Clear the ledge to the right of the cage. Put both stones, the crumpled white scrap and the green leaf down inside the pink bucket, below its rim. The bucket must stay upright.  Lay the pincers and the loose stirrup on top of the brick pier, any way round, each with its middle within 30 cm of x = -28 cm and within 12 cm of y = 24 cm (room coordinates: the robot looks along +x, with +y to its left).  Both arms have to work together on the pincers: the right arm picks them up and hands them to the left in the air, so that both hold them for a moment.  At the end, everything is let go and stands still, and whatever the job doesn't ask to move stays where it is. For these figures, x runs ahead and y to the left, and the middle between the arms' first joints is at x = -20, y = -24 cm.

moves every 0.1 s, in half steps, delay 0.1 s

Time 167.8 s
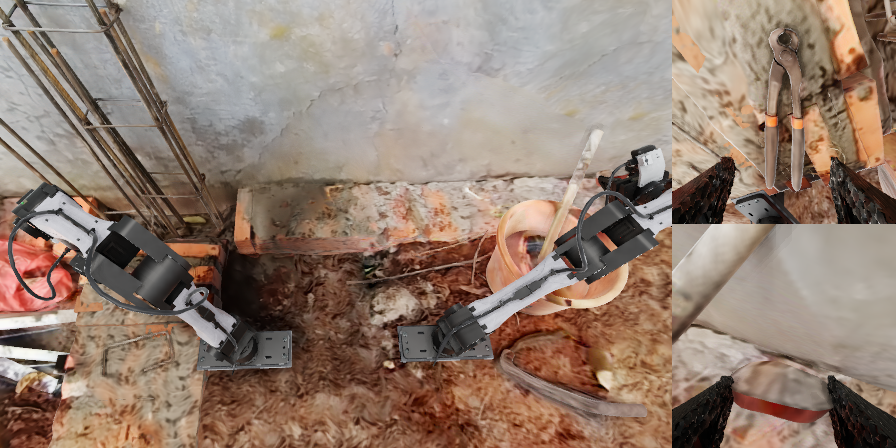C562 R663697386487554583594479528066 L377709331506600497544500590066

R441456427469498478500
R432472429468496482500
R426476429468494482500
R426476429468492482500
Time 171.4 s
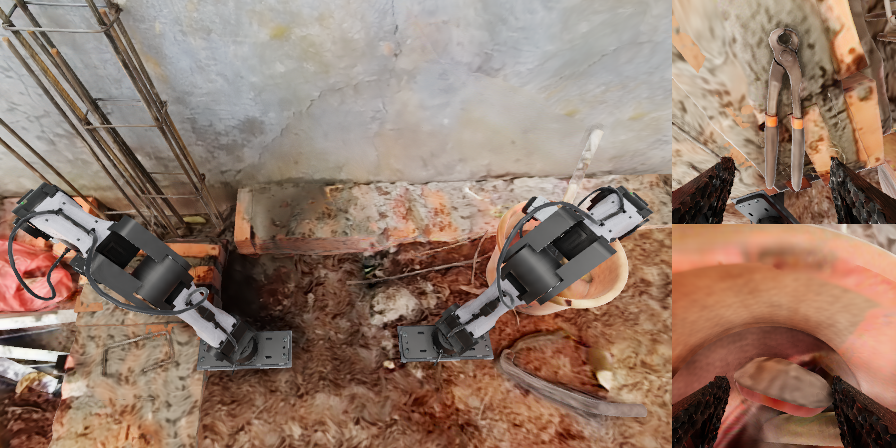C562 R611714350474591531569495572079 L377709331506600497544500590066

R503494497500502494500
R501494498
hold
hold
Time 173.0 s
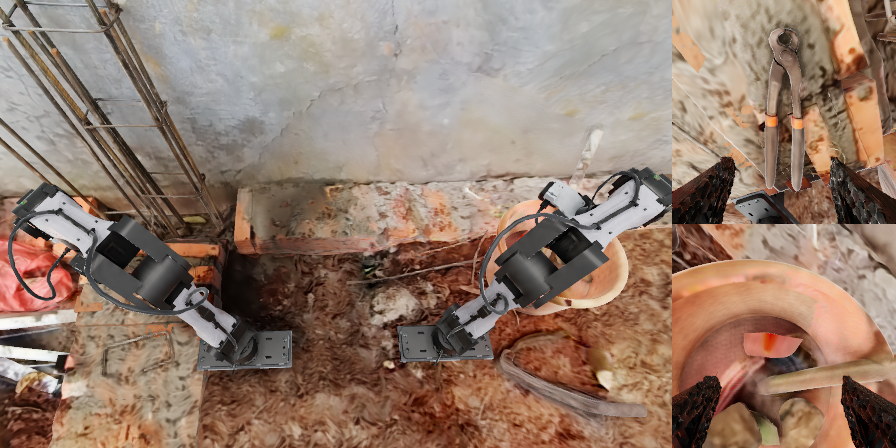C562 R614698349480592533570490571085 L377709331506600497544500590066

R486488483496496507500
R492488487
R495488488
R497490491
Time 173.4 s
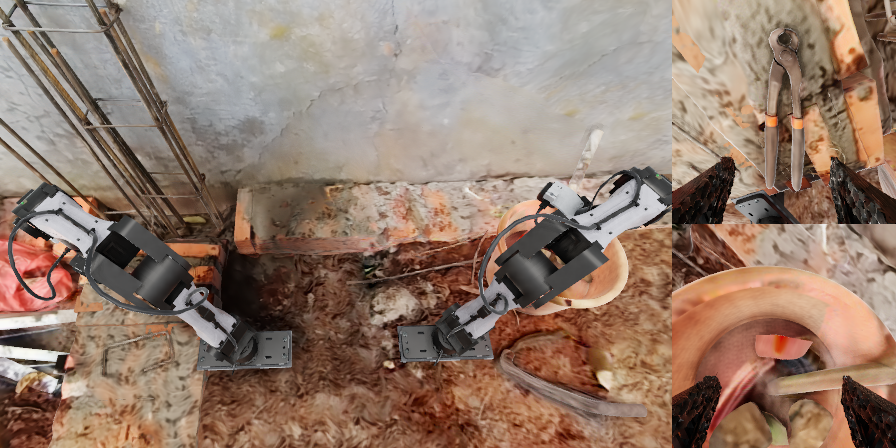C562 R612697348477592531569493572085 L377709331506600497544500590066

R499494496
hold
hold
hold
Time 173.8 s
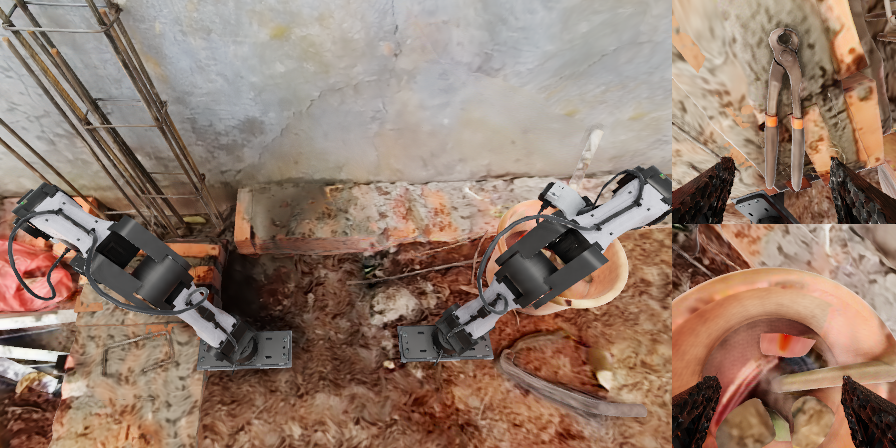C562 R612696347476592531569493572085 L377709331506600497544500590066

hold
hold
hold
hold
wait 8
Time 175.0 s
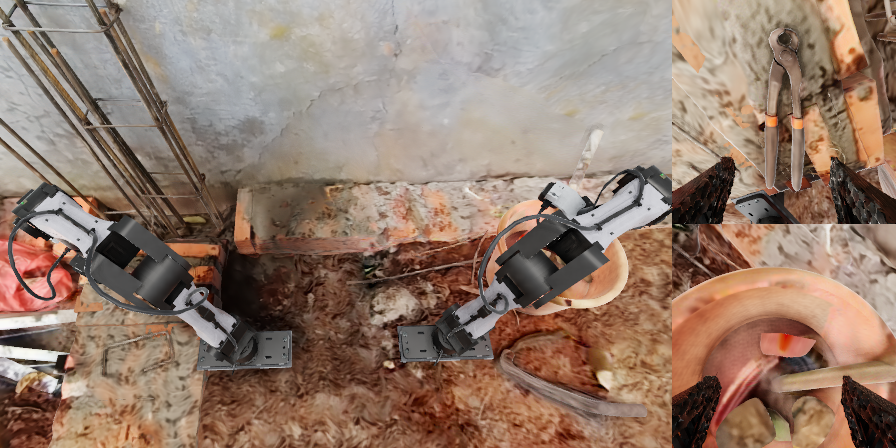C562 R612696347476592530569494573085 L377709331506600497544500590066

done
